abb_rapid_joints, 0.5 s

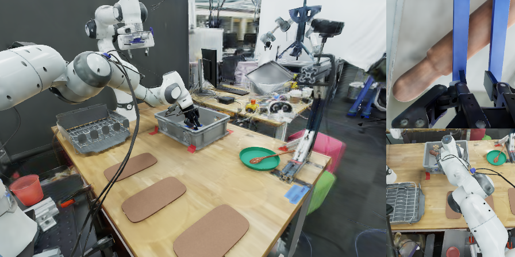R joints 38 77 -29 -50 16 140 88, 802 293 82, 37 -12 -92, 85 44 29, 30. Camera 219 -526 546, 51 75 -43, 81 -58 -5
MoveAbsJ [37.6,77.5,-29.0,-49.8,16.4,140.0,87.7], vmax, fine, tool0;
g_MoveTo 29.9;

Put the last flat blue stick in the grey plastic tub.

MoveAbsJ [46.0,57.1,-32.1,-73.7,15.8,141.4,84.1], vmax, fine, tool0;
g_MoveTo 54.3;
